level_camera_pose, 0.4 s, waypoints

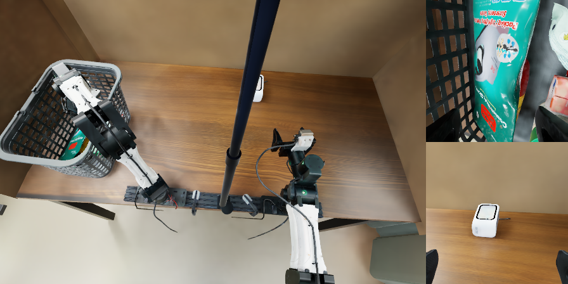R 305 683 409, -7 2 100, 100 2 7, 103. L -498 708 482, -40 91 8, 91 41 -10, 60. Camera 881, 2 88 47, 100 -2 0
R576671352493502600600502507103 L376677370460591508591541490060

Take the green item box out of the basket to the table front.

L377682371461592505591540486060
